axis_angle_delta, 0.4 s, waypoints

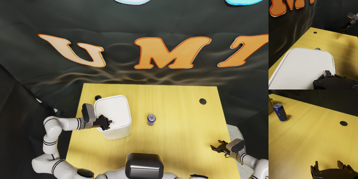R 247 -513 120, 50 27 -82, 50 -86 2, 64. L 308 177 332, 29 -65 -70, -91 -41 0, 0. Camera 33 15 1216, 49 3 -87, 4 -100 -1

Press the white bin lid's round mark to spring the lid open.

left position: 0.8 -1.6 -2.1; rotation: -0.50 -0.30 -0.81 0.5
